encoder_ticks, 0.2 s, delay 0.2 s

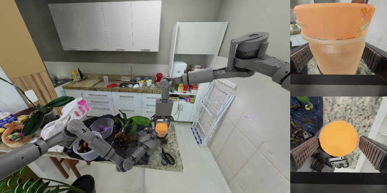R joints 13 78 -8 -68 -69 -73 -113, 545 -119 108, 0 0 -100, 1 -100 0, 78. L joints 14 96 22 -80 21 67 -129, 551 -125 47, 77 -60 -21, -62 -79 0, 77. Torso joints 316. Base. Camera 51 -2 594, 88 -1 -47, -1 -100 1
2201,2933,1959,1269,1262,1222,765,78,2204,3142,2296,1138,2285,2807,584,77,316,0,0,2048

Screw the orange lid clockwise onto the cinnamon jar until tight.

2197,2934,1956,1269,1258,1230,766,81,2204,3139,2296,1139,2285,2807,583,67,316,0,0,2048
